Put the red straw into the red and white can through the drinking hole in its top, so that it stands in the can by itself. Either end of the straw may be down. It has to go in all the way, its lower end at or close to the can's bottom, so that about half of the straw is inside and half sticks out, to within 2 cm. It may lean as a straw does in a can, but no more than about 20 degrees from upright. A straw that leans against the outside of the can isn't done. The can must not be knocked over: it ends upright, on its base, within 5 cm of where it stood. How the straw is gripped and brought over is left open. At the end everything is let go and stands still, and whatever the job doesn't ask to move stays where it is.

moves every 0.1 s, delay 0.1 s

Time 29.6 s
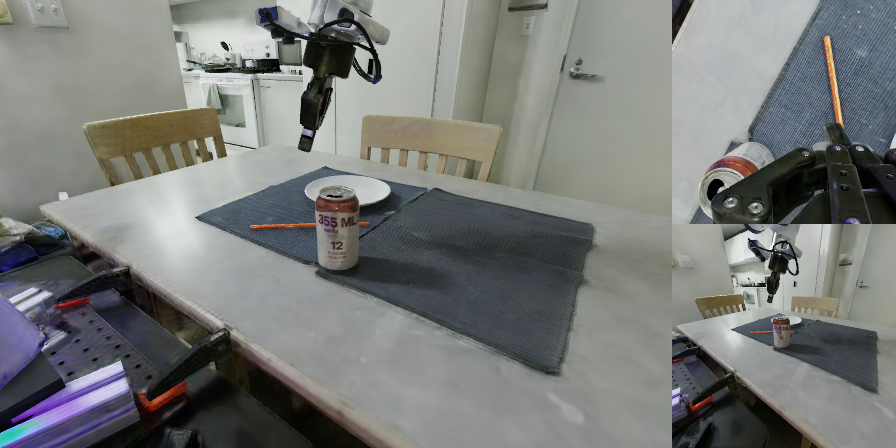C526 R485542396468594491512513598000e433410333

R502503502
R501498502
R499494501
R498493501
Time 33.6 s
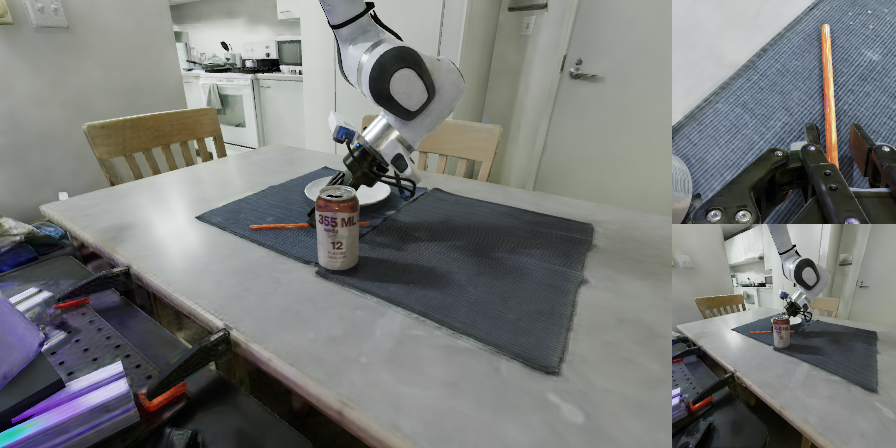C526 R485575401430571495493501600028e462444352

R501509503
R501508502
R501507501
R501504500
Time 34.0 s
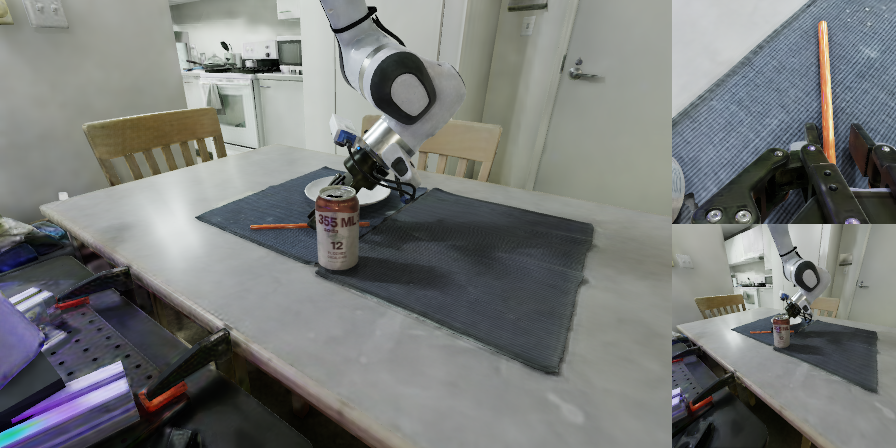C526 R485577402429570496494500600028e464445352

hold
hold
hold
hold
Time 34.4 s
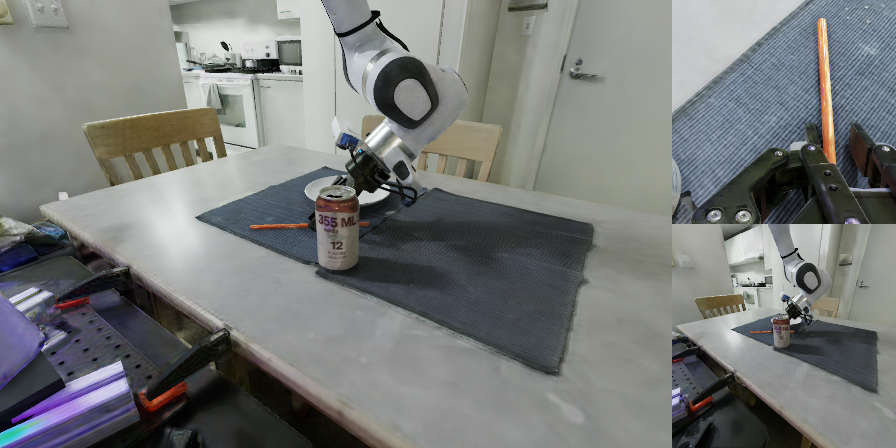C526 R485577402428570496494500600028e464446352

hold
R499502498
R499504497
R499504497
R499504497
R499504497499500499490
R499504497499500499490
R499504497499500499472
R499505497499500499481
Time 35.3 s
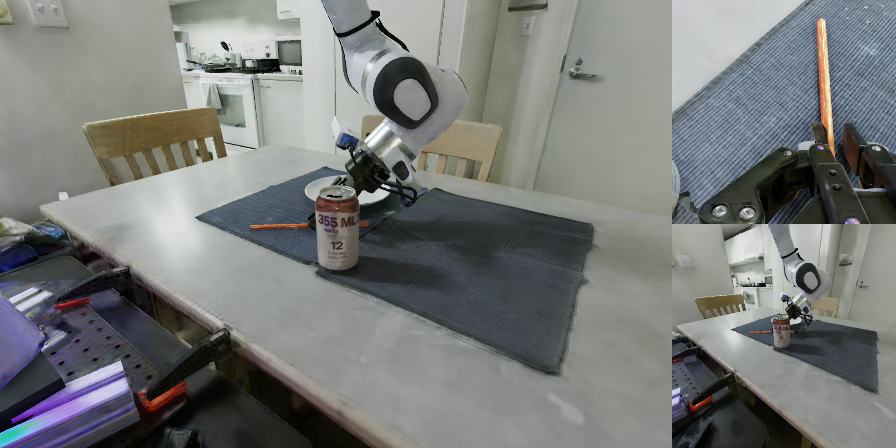C526 R485577402428570496494500600013e464446352

R499504497499500499482
R499504496499500499493
R499503497499500499493
R499503497499500499493
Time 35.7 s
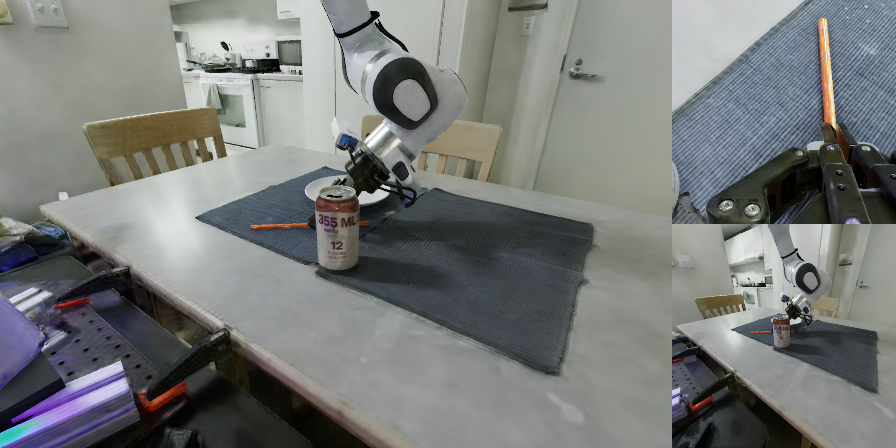C526 R485577402428570496494500600007e464445352

R499496496
R499489496
R500476496498502495493
R500464495497503490493
R501447492495505484493
R500432490494506479493
R497423486493507477493
